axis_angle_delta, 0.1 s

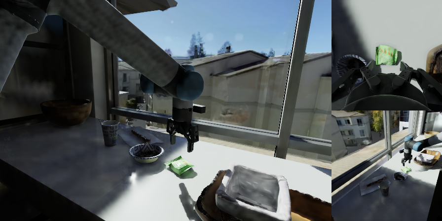R 607 -186 94, 0 -1 -100, -33 -94 1, 85. Camera 14 -456 380, 85 49 -22, 50 -86 2

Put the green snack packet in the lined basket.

position: 0.5 0.0 -5.3; rotation: 0.05 -0.05 -1.00 2.4; gripper: 8.5
